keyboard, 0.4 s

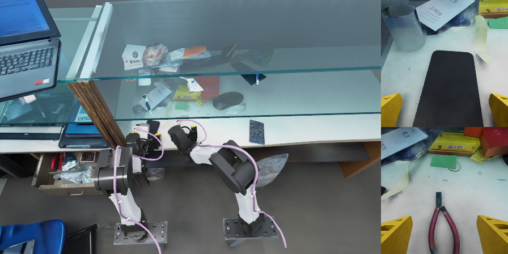R -57 896 566, -7 48 88, 100 -1 8, 69. L -237 932 560, 9 43 90, 100 -1 -9, 93. Camera 956, -2 84 54, 100 3 0

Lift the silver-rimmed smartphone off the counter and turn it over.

L> f10
